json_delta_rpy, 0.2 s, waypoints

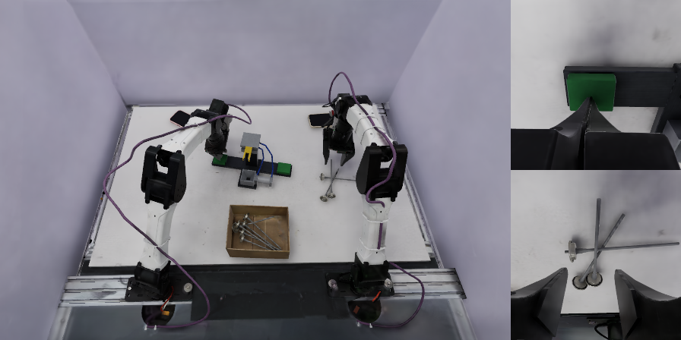R 408 -278 81, 1 1 -100, -13 -99 -1, 53. L 467 145 42, 30 -6 -95, -18 -98 0, 0. Camera -158 15 926, 53 -1 -85, -2 -100 0

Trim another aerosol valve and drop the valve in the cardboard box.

{"right": {"position": {"x": -2.1, "y": -1.8, "z": -2.6}, "rotation": {"roll": -0.3, "pitch": 1.3, "yaw": -0.1}}, "left": {"position": {"x": 4.1, "y": -1.1, "z": -28.8}, "rotation": {"roll": 0.2, "pitch": 0.8, "yaw": 0.1}}}
